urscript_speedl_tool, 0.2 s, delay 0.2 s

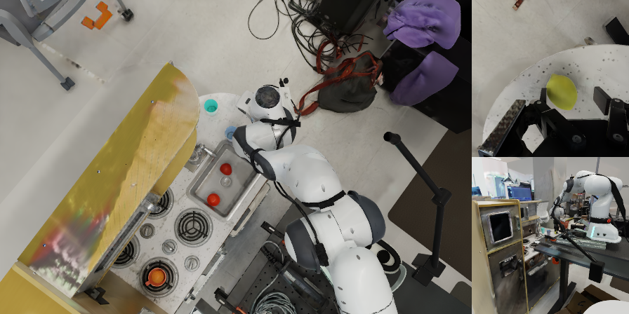R 83 1467 336, 1 100 -2, 20 -2 -98, 69. Camera 1562, 0 99 15, 100 0 0

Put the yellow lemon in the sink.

speedl(in_tool([-0.001, 0.000, 0.001, 0.02, -0.02, 0.02]), a=5)
rq_move(213)
